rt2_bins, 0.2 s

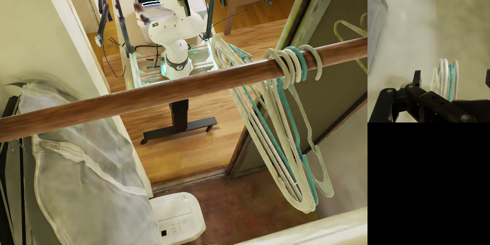R 425 -12 904, 72 7 -69, -10 99 0, 83. Camera 917 -191 1394, -41 10 -91, 24 97 0

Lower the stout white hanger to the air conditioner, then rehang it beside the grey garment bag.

0 128 128 128 128 128 128 12
